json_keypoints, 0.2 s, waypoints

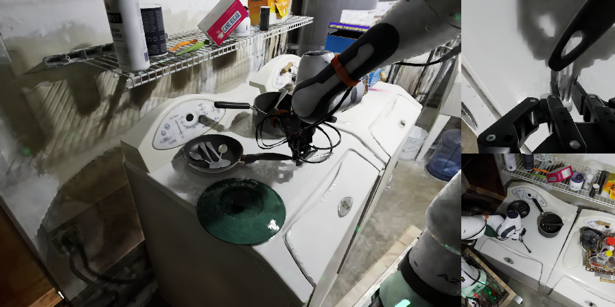R 434 -63 25, 0 -1 -100, 97 -23 0, 22. Camera 13 533 548, 64 -50 -58, -60 -80 2
{"arm": {"points": [433.9, -62.5, 144.7, 413.5, -58.4, 24.6, 454.6, -68.0, 24.7]}}

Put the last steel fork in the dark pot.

{"arm": {"points": [430.3, -61.4, 152.9, 420.5, -59.7, 32.9, 440.1, -64.2, 32.9]}}
